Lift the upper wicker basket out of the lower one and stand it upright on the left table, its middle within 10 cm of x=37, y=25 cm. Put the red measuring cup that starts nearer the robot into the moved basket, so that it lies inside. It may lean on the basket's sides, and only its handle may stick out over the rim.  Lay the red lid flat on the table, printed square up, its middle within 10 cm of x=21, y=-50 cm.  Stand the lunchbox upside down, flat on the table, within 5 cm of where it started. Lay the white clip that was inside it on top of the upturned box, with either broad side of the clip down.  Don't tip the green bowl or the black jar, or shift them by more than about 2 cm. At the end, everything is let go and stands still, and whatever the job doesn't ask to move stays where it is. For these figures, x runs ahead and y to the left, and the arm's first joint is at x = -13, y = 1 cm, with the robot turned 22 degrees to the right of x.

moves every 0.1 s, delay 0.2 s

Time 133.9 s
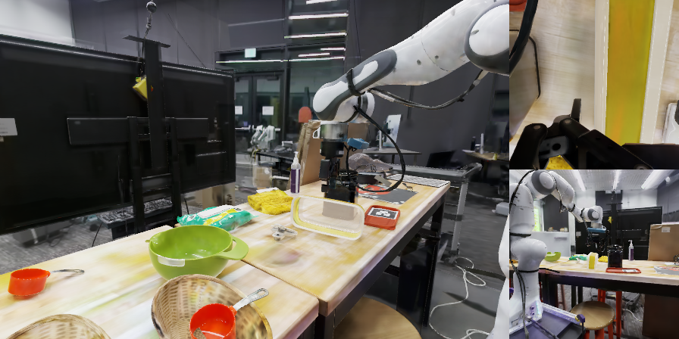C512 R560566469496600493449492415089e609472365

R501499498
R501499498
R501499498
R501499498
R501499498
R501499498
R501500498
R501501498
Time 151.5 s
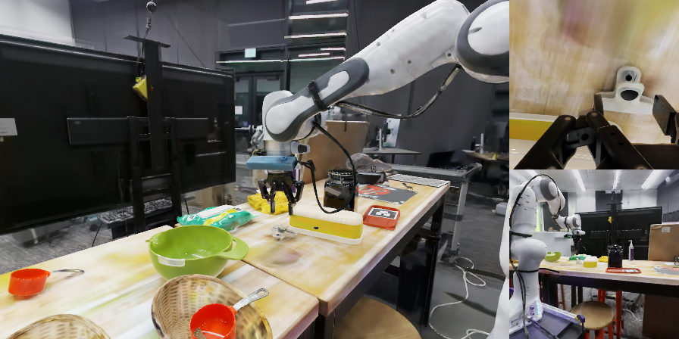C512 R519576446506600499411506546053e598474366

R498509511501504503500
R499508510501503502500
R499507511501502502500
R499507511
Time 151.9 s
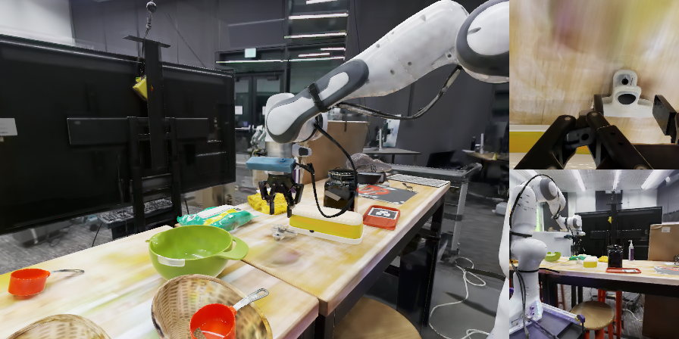C512 R518577446503600497414504550053e598474366

R500507510
R499506507
R499504504
R498501501
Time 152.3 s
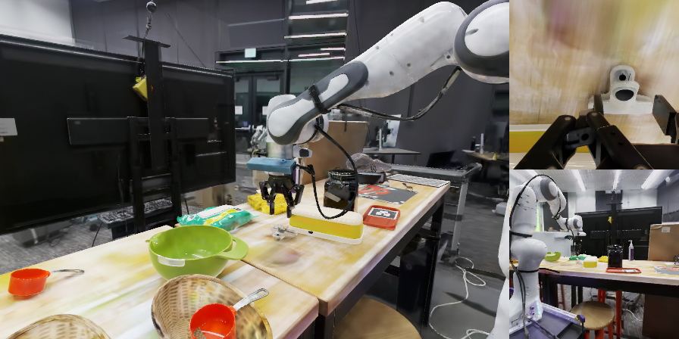C512 R519578448501600498414502552053e598474367

R498499500
R498498500
R499498500
R499498500
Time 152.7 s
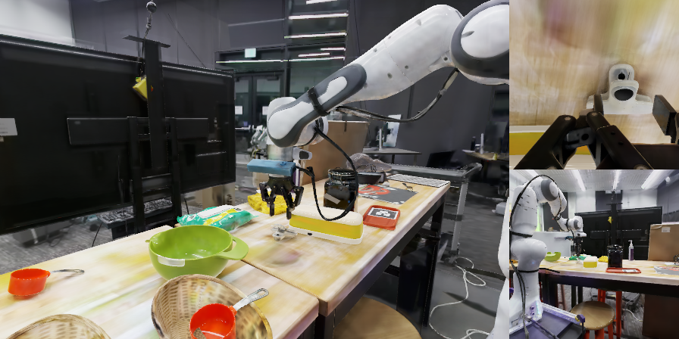C512 R519580449501600498415502552053e598475368

R499498500
R499498500
R499498499
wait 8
R501512499
R500522499500501500500
R500527499
R499530500
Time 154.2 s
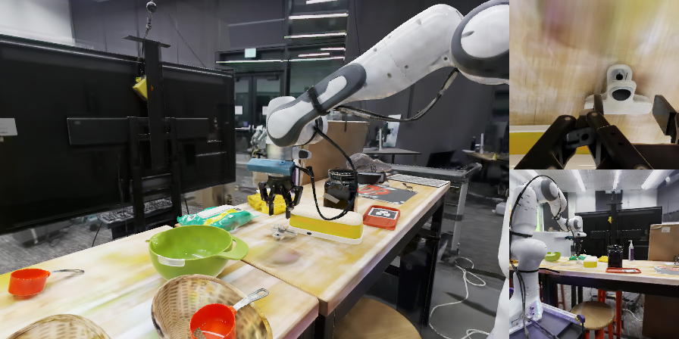C512 R518580448501600498414502552053e597475368

R498528501
R498525502
R499521502
R499517502
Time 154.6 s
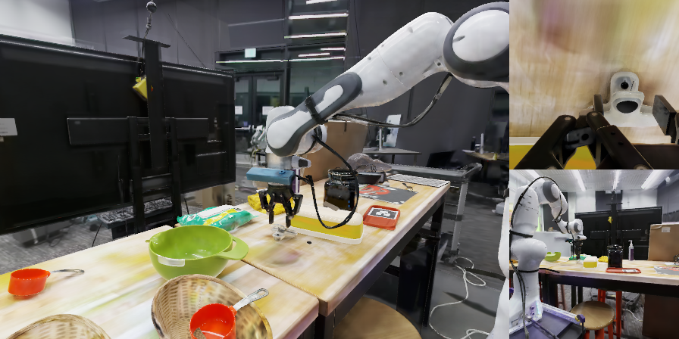C512 R518587448502600497414503552053e596476370

R500515502
R500514502
R500514502
R500512502
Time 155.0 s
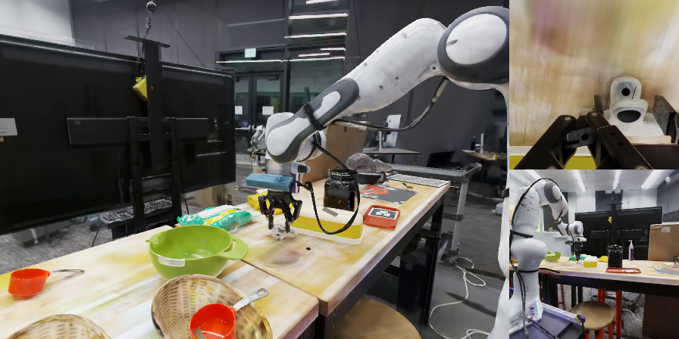C512 R518590448501600497414503552053e595477371

R500511502
R500509502
R501508502
R501507502
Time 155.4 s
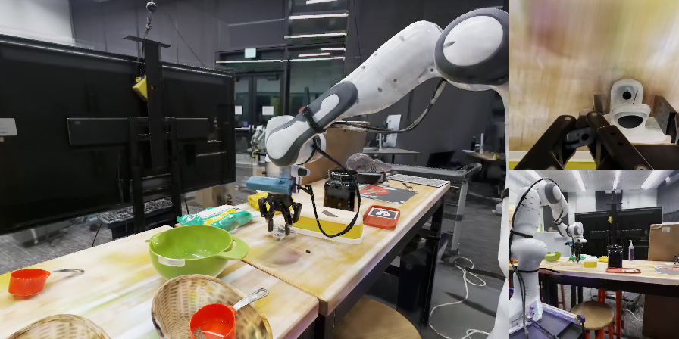C512 R518592448501600497414503552053e595477372

R501506502
R501506502502501500460
R501506503502501500460
R501505502502501500460
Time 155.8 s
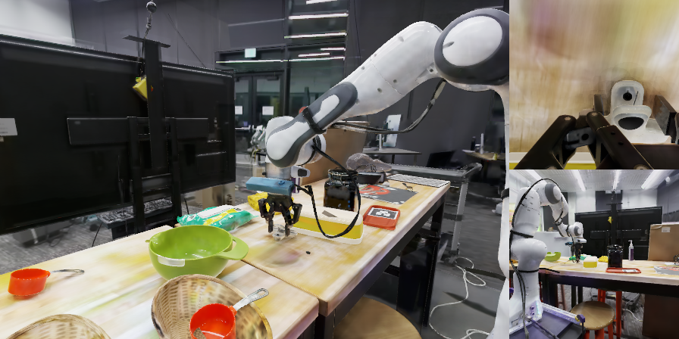C512 R518593448501600497414503552052e594477372

R501504502502501499460
R502502502501501499467
R502502501501501499467
R502502501501500499467
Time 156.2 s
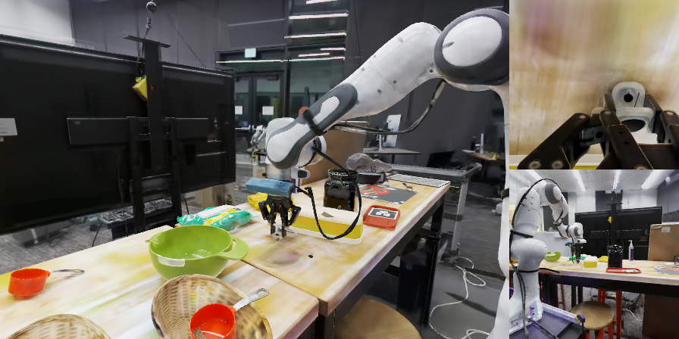C512 R517594448500600498415502552033e594477372

R502502501
R502502500
R502503500
R502502500
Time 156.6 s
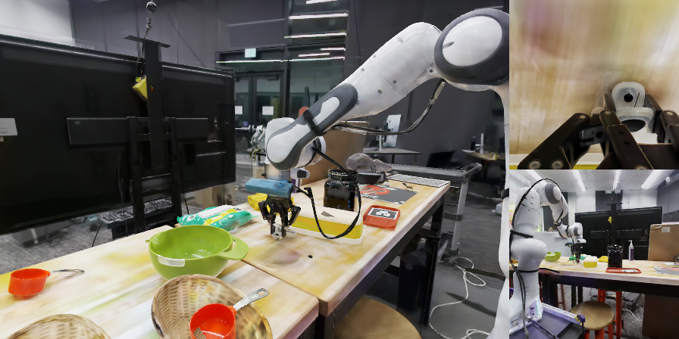C512 R517594448501600499415502552033e594477372

R502502500
R502502500
R502502500
R502502500
R502502500
R502502500
R502502500
R502502500
R502487500
R502471500
R502449500
R502428499
R507418498
R511417498
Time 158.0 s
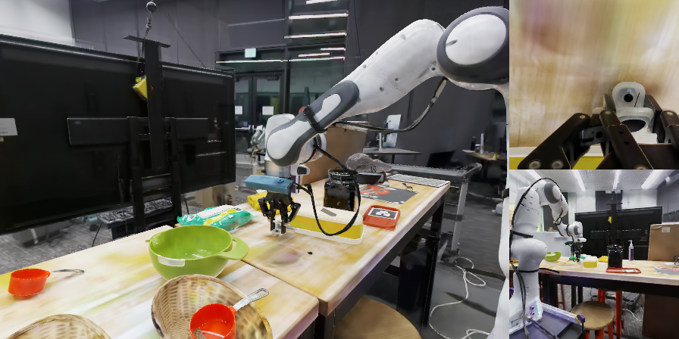C512 R517589449501600500415501552033e595476371

R524439500
R536461503497499500490
R539480504496498500490
R543492505496498500490
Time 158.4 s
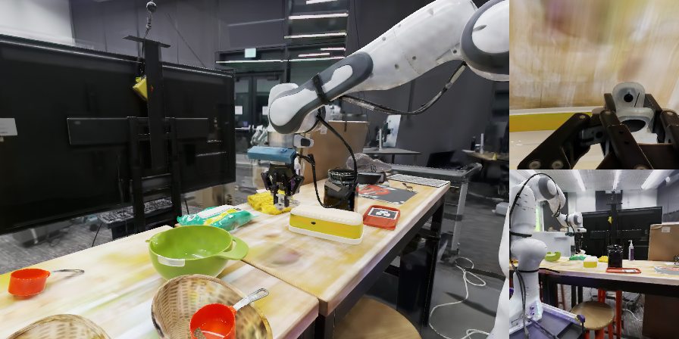C512 R522568452501600502416500554033e601473365

R546497503496497500490
R548498502496497501490
R535495498496497502490
R535494499497497502490
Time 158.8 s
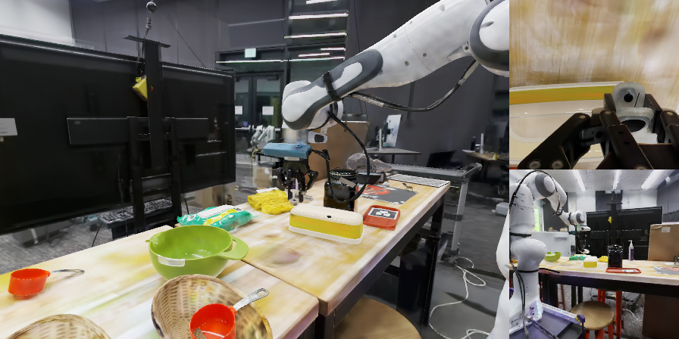C512 R533568456503600501416502555033e604472363

R535494499498496503490
R537495500498496503490
R532494500498497503490
R526498500499497503490
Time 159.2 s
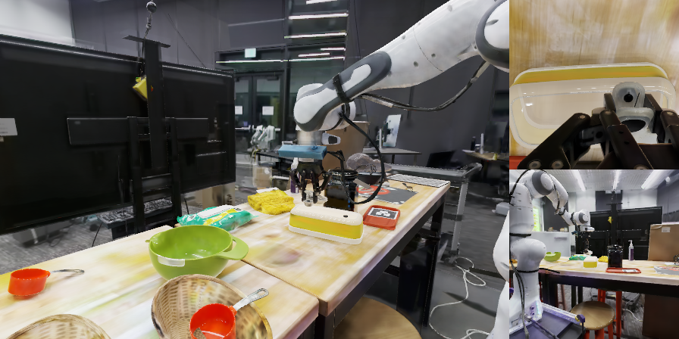C512 R544570459504600500416503555033e606472362

R519501499499497503490
R514503498499496503490
R512503498499496503490
R510501499499497503490
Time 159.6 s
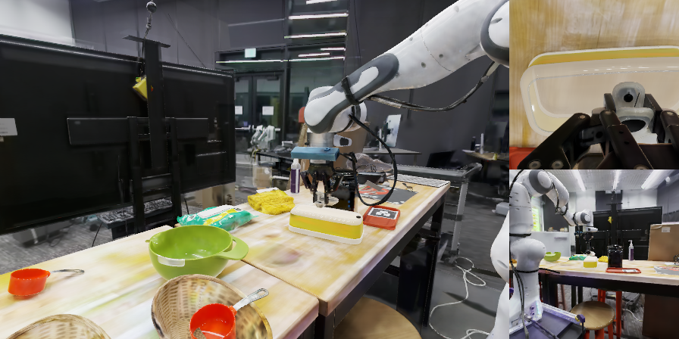C512 R553572460504600499417504555033e609471360

R508499499500497503490
R505499498500497503490
R502499498500497503490
R501500497499497503490
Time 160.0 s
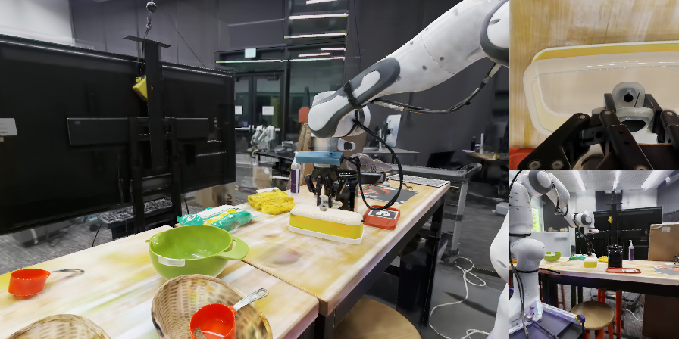C512 R556575461504600499416504555033e609471361

R501500497499497503490
R501499497499497503490
R501499497499497503490
R501499497499497503490
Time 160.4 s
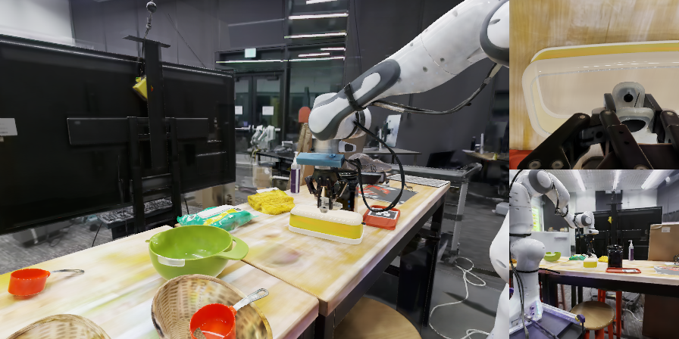C512 R556576461504600499416503555033e609471361

R501498497499497503490
R501498497499497503490
R501498497499498502490
R500498497
R500498497
R499498498
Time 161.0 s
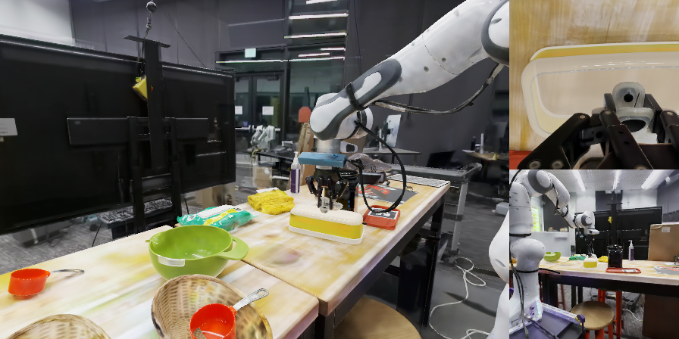C512 R556576461502600499415502553033e609471360

R499498498
R498498499
R498498499
R499498500
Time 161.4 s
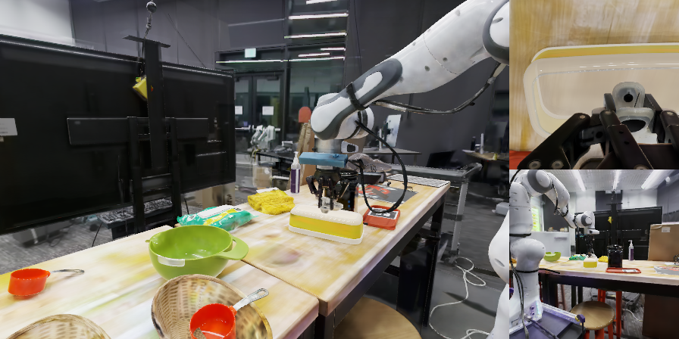C512 R557576460501600499415502553033e610471360

hold
hold
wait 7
R500500500500500500529
R500500500500500500529
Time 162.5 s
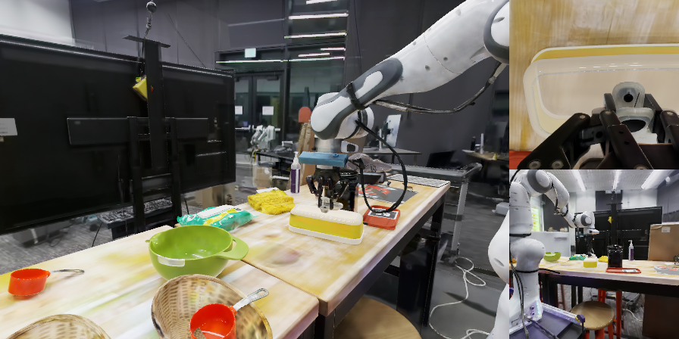C512 R556575460501600499415502553033e610471360

R500500500500500500529
R500500500499500500521
R500500500499500500512
hold
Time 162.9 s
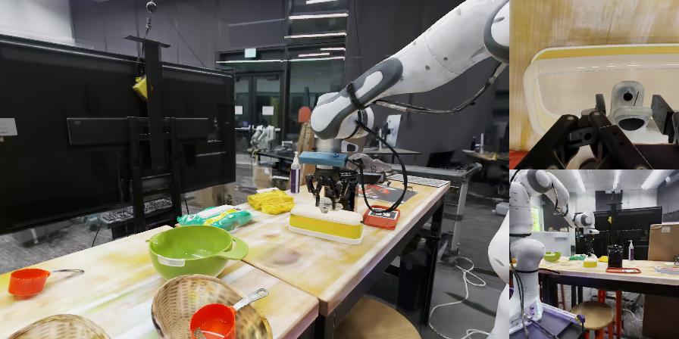C512 R556575460501600499415502553054e610471360

hold
hold
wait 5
R499481501500500500514
R499461501500500500514
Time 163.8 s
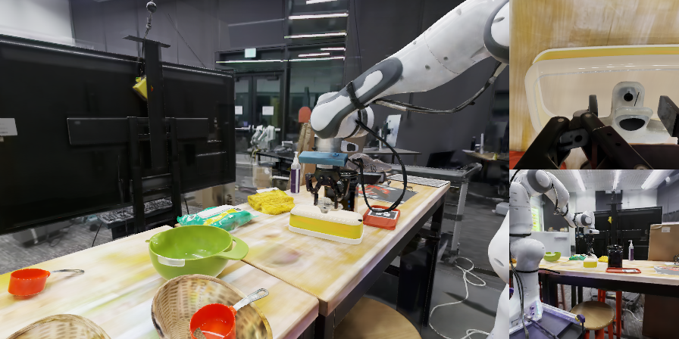C512 R556575460501600498415502553062e610471359

R499443501501500500524
R500433500501500501515
R501450498501500501513
R501470497501500500506
